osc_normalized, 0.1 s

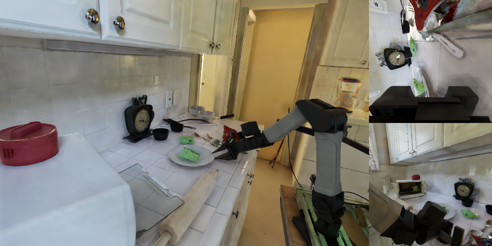R 325 -332 21, 78 -40 -48, -43 21 -88, 26. Camera 492 520 450, -1 -95 -31, -100 0 6

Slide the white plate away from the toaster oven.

[0.016, 0.042, -0.002, 0.000, 0.000, 0.000, 0.30]
